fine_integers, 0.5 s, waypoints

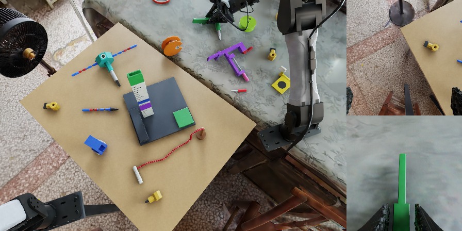R 533 -329 32, 23 77 -60, 97 -22 9, 26. L 268 446 308, 45 0 -89, 2 -100 1, 94. Camera -83 15 709, 36 -10 -93, -32 -95 -2
53267,-32897,3225,-18691,-15675,-10221,2634,26817,44603,30768,30535,330,7299,9400

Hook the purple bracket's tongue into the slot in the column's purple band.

52594,-34395,5851,-18583,-15800,-10276,2668,26806,44598,30774,30533,330,7298,9400
